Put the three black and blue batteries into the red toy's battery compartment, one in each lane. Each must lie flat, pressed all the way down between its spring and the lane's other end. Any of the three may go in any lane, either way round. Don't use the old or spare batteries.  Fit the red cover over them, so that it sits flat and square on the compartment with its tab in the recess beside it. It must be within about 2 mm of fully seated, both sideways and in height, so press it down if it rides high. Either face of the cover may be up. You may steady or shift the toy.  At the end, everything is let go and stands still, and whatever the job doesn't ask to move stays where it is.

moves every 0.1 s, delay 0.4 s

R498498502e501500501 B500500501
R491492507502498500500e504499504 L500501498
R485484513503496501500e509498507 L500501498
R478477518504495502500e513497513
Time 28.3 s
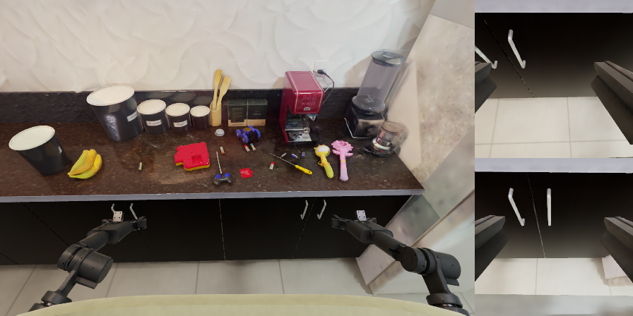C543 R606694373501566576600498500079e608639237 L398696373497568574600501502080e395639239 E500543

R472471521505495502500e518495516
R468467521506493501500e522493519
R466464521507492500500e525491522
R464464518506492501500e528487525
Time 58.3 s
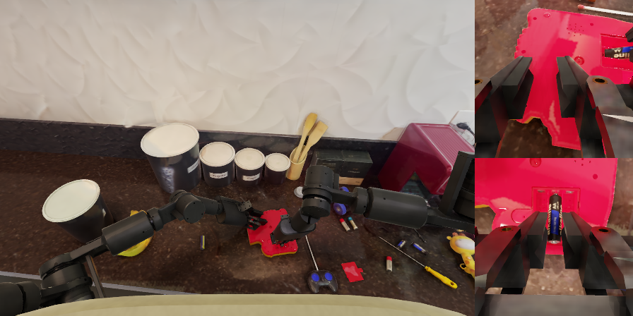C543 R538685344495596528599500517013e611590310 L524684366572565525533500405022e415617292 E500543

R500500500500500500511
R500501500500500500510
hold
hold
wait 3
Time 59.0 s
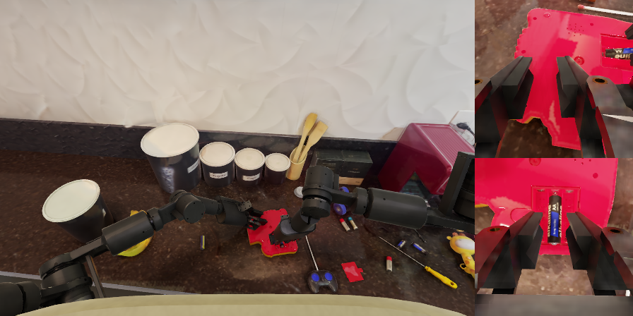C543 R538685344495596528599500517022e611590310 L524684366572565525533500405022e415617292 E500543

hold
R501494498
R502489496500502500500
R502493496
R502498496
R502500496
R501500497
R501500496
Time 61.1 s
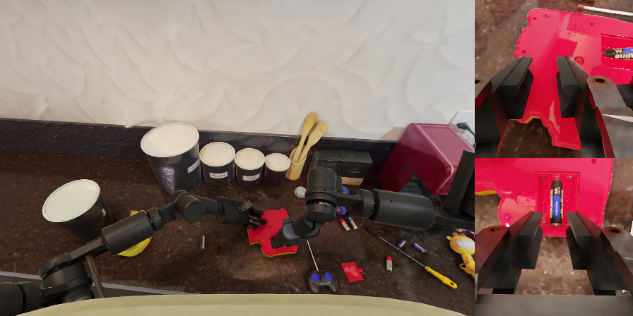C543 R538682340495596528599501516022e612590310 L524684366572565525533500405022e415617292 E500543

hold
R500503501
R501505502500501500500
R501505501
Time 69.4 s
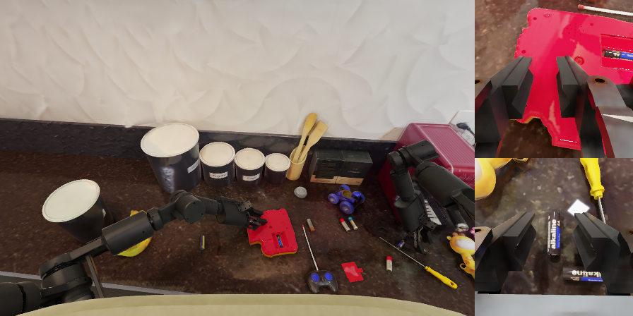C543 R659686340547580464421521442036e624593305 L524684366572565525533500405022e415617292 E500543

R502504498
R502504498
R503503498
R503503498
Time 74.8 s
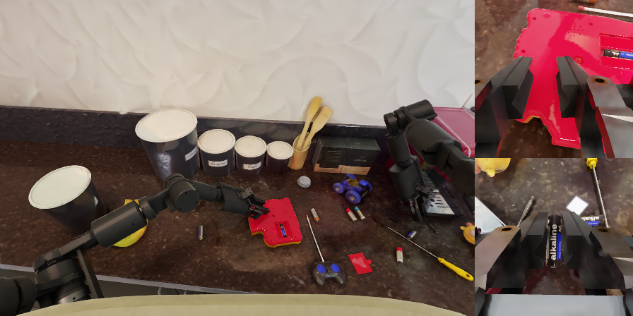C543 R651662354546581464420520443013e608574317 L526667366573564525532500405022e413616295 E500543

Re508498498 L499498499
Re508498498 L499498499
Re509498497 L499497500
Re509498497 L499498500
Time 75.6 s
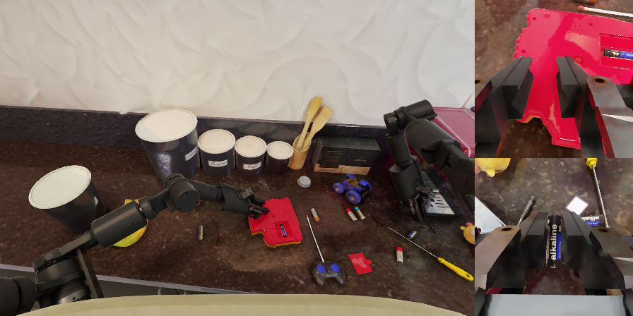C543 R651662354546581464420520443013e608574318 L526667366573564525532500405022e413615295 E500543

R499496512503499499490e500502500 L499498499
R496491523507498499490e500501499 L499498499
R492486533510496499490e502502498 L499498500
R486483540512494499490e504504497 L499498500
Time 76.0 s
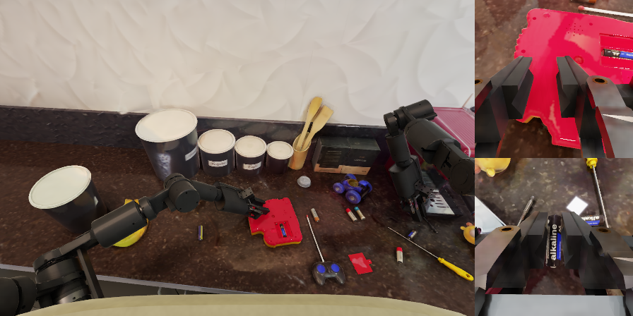C543 R651662354546581464421520443013e607574318 L526667366573564525532500405022e413615295 E500543

R477480544512491500490e506502497 L499498499
R467480545511486501490e502500498 L498498499
R458480543511484501490e503504497 L499498499
R450484534508481501490e502504497 L499498499
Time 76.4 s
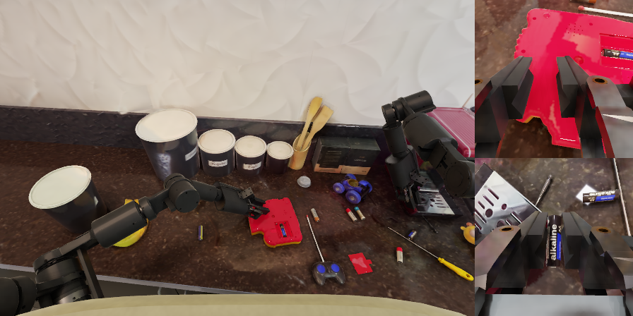C543 R648657366549584476424528442013e606575317 L526667366573564525532500405022e413615295 E500543

R445489523505479501490e503504498 L498497500
R441496510502479502490e504503498 L499498499
R444502499499480502490e504502498 L499498499
R452507489497481501490e503502498 L499497500
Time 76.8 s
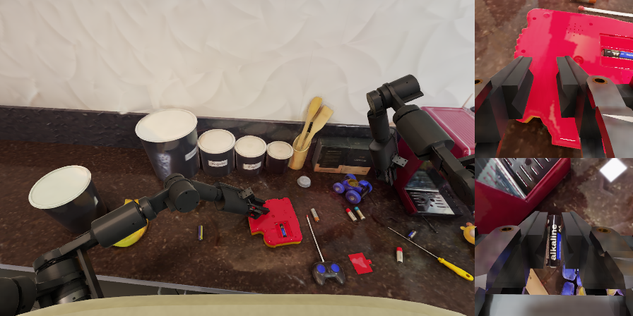C543 R633649384550587501437537432013e608576316 L526667366573564525532500405022e413615295 E500543

R462508485496484500490e504502499 L499498499
R473508485496489499490e502501499 L499498499
R485505491498494500490e501501500 L499498499
R495502497e502501500 L499498499
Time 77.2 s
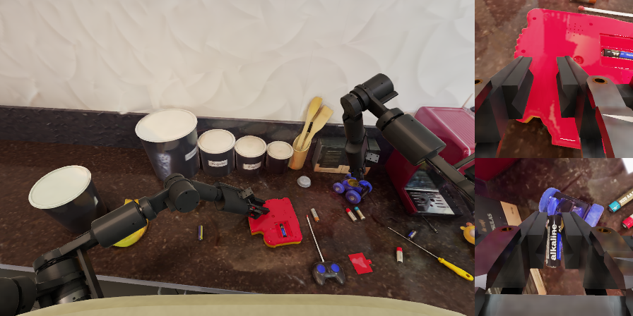C543 R608648387545588517460537416013e609577315 L526667366573564525532500405022e413615295 E500543

L499497500
L499498499
L499498499
L498498500
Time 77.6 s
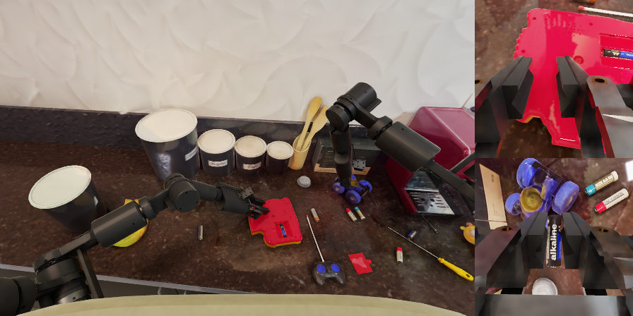C543 R598650382542588519474532409013e610578315 L526667366573564525532500405022e413615295 E500543

L499498499
L499498499
L499498499
L499498499
L499498499
L499497500
L499498499
L499498499
L499498500
R500501501501497498490e500502500 L499498499
R500500505502490493490e500505499 L499497499
R498500509503482487490e499507498 L499498499
R492500510504474481490e499510497 L498498499
R482499510505466477490e499513496 L499497500
R469500507505461476490e501514495 L499498499
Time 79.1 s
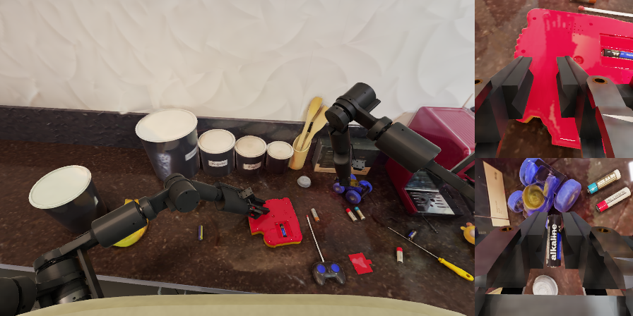C543 R598650382544587522478535409013e610578315 L526667366573564525532500405022e413615295 E500543

R454502499505457475490e501515495 L499498499
R442506487504454475490e501514495 L499498500
R433511473503453477490e501513495 L499498499
R432514459502454479490e501512495 L499498499
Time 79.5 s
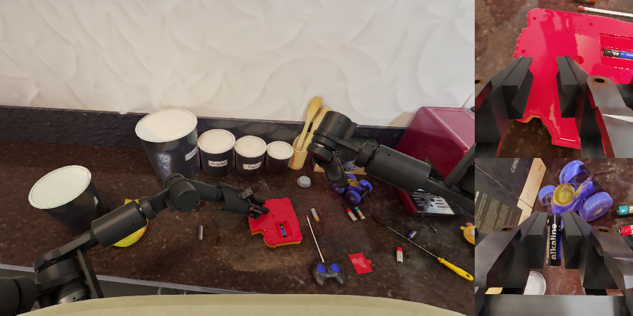C543 R593649387552570549529540413013e610582313 L526667366573564525532500405022e413615295 E500543

R434516447501457483490e500511496 L498498500
R442516442500462486490e500510496 L499498499
R456515445500469489490e499509497 L499498499
R469511455500478493490e499506498 L499498499
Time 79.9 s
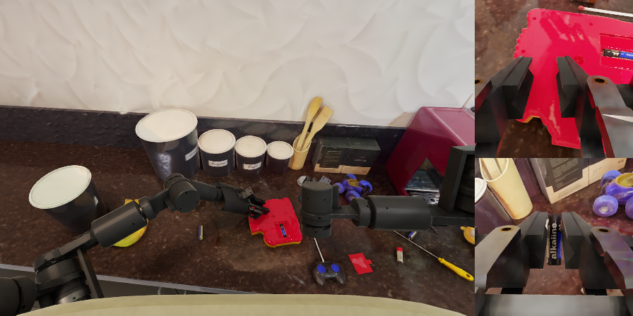C543 R567652379527550582588521458013e610588311 L526667366573564525532500405022e413615295 E500543

R483506472500487496490e499504499 L499498499
R494503490500495499490e501501500 L498498500
R499501498 L499498499
L499498499
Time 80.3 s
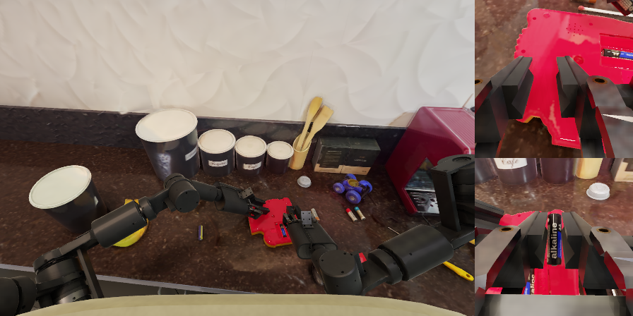C543 R545658356491547588600501509013e610591310 L526667366573564525532500405022e413615295 E500543

L499498500
L499498499
L499497499
L499498499
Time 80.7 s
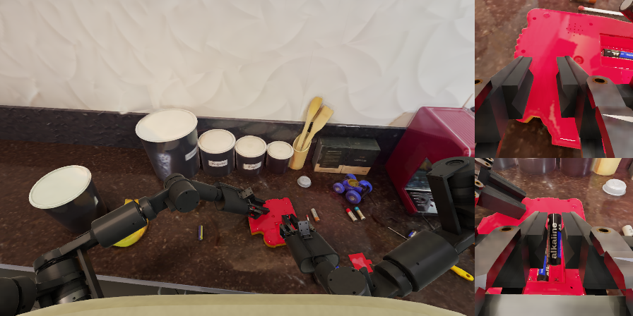C543 R542659350485548587599499517013e610592310 L526667366573564525532500405022e413615295 E500543

L498498499
L498497500
L499498500
L499498499
L499498499
L499498499
L499498499
R500503500 L499498500
R500505500 L499497499
R501505501501500501490 L499498499
R501505501 L499498500
R501506500e494500501 L499498499
R501505500501501500490e493499502 L499498499
R500505500 L499497500
R500505500 L499498499
R501505500501500501490 L499498499
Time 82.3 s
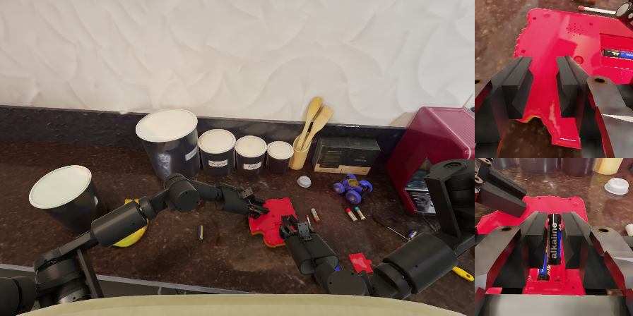C543 R542661351485547587598500517013e610593309 L526667366573564525532500405022e413615295 E500543

R501505501 L498498500
R501505500 L498498499
R500503500e494499502 L499498499
Re494498502 L499498500
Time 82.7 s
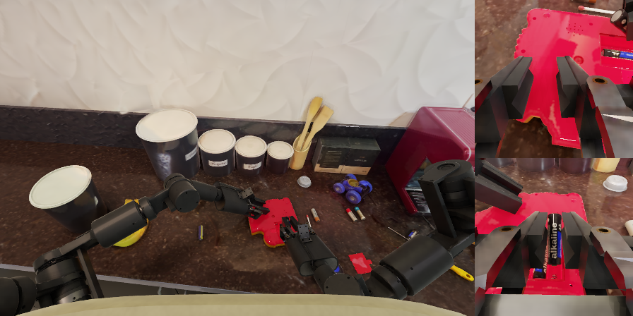C543 R542662351485546588599500517013e609593309 L526667366573564525532500405022e413615295 E500543

L499498499
L499498499
L499498500
L499498499
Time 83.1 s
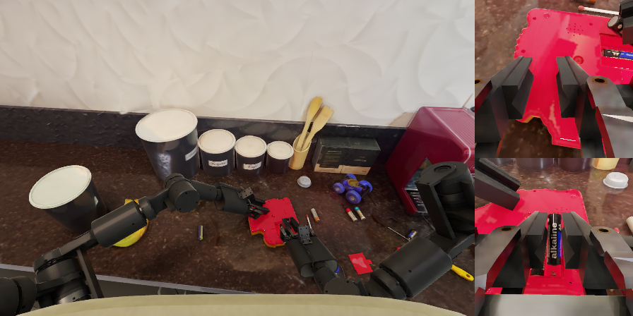C543 R543664351485545588599500517013e608594309 L526667366573564525532500405022e413616295 E500543

L499497499
L499497500
L499498499
L499498499
L498498500
L499498499
L499498499
L498498500
R500503499 L499497499
R501505499 L499498499
R501505499500501500490 L499498500
R501505499 L499498499
R501505499 L499498499
R501504499 L499497500
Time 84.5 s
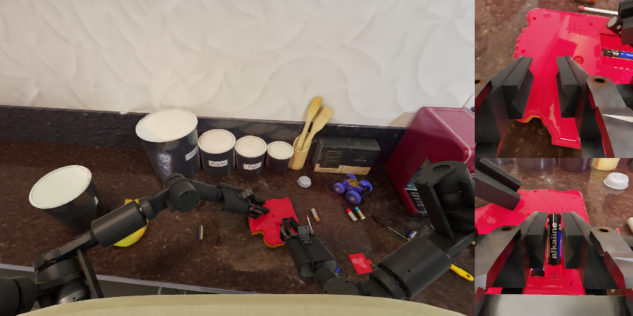C543 R543664351485545588599500517013e608593309 L526667366573564525532500405022e413615295 E500543

Re495500501 L499498499
Re495499501 L499498499
L498498500
L499498500
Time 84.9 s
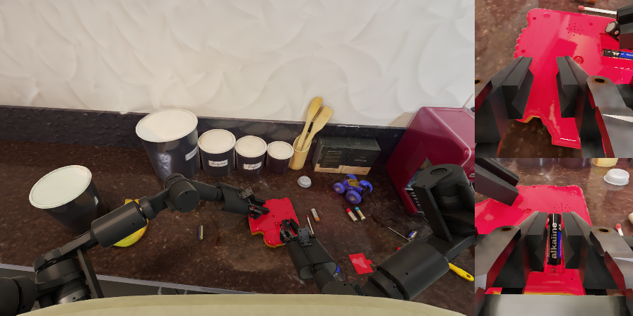C543 R543666350486545588599500516013e607595309 L526667366573564525532500405022e413615295 E500543

L499498499
L499498499
L499498499
L498498499
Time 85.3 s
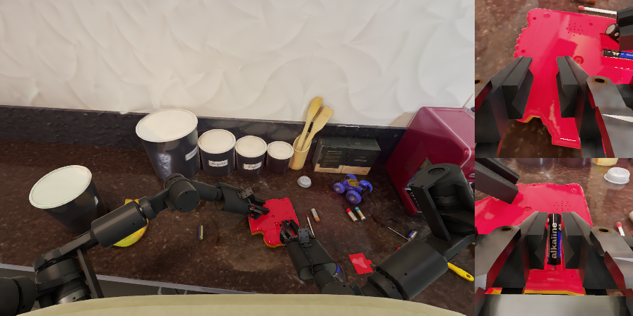C543 R543666350485545588599501516013e607594309 L526667366573564525532500405022e413615295 E500543

L498498500
L499498500
L499497499
L499497499
L499498499
R500500500500501500514 L499498500
R500500500500501500511 L499498500
R500501500500500500510 L499498499
L499498499
L499498499
L498498500
L499497500
L499498499
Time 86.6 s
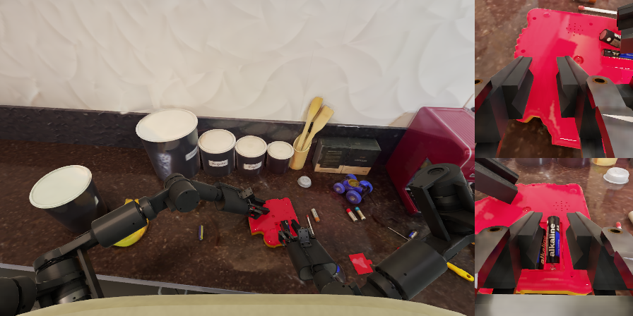C543 R543666350486545588599500516022e607594309 L526667366573564525532500405022e413615295 E500543

L498498499
R500499501493499499500 L499497499
R500497501486499498500 L499498500
R500497501485500498500 L499498500
R501499502485501498500 L499498499
R501499503484501498500 L499498499
R501500502484501498500e508467508 L499498499
R501500502484501498500e506469506 L499498500
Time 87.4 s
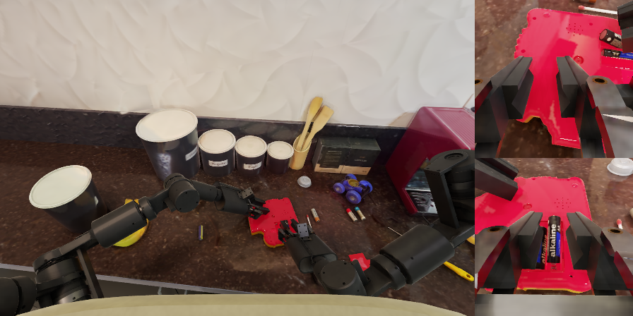C543 R543666350486557581599500516022e609587312 L526667366573564525532500405022e413615295 E500543

R500500502484500498500 L499498500
R500500502484500498500 L499498499
R500500503485501498500 L498498499
R499499503485501498500 L498497499
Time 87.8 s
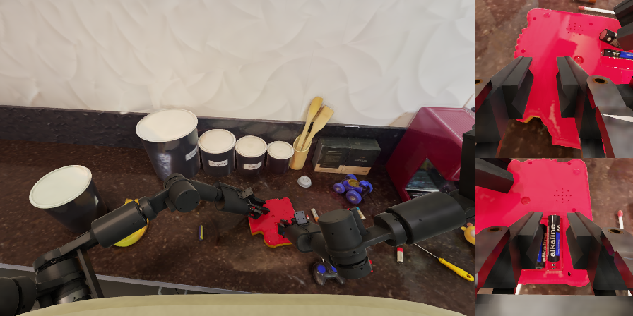C543 R543665351490575565599500516022e613574315 L526667366573564525532500405022e413615295 E500543

R499500502484501498500 L499498499
R498501501483501498500 L499498500
R498502502483501498500 L499497499
R498501502486501499500 L499498499
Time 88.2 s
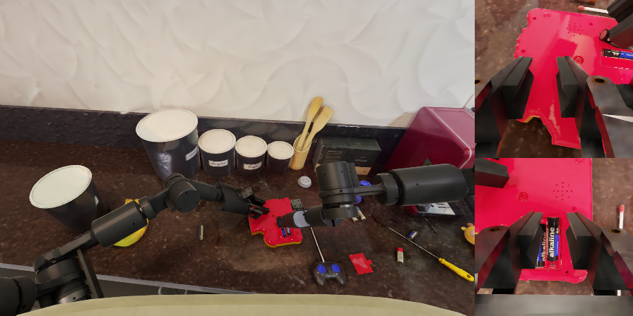C543 R543665352493589546599499516022e615566316 L526667366573564525532500405022e413615295 E500543

R499500503489501499500 L499498500
R499501502490501498500 L499498499
R500501502494501499500 L499498499
R499501501494500500500 L498498500
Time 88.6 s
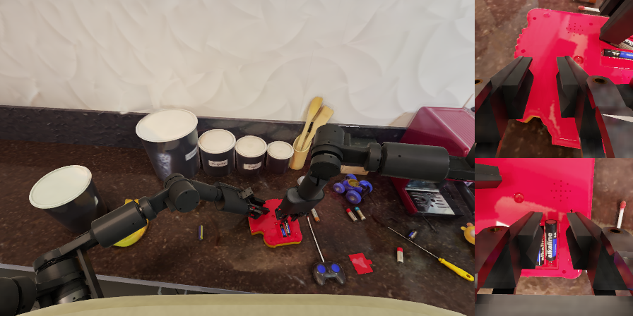C543 R543665354497597524599500516022e612565317 L526667366573564525532500405022e413615295 E500543

R499501502492500499500 L499497499
R499500503491501499500 L499498499
R499500502493501499500 L499498500
R500501501497501499500 L499497500
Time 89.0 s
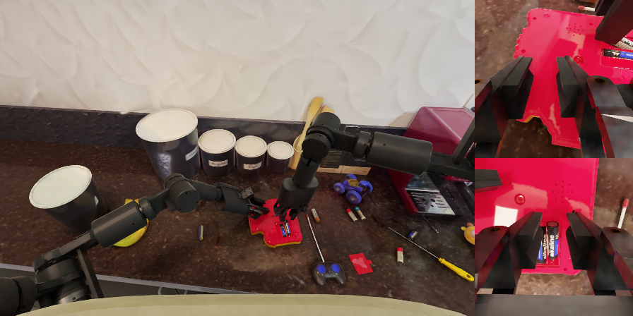C543 R543665355499599511599500515022e607566317 L526667366573564525532500405022e413615295 E500543

L499498499
L499498499
L499498499
L498498499
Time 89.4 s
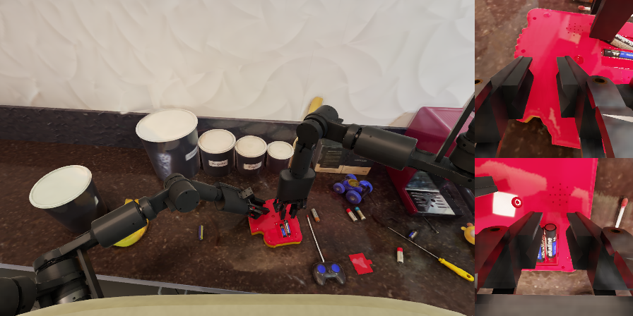C543 R543665356500600501599500514022e600567317 L526667366573564525532500405022e413615295 E500543

L498497500
L499498500
L499498499
L499497499
L499498499
L499498499
L499498499
L499498500
R500500500500500500478 L499498500
R500500500500500500478 L499498499
R500501500500500500488 L498498499
L499497499
L499497500
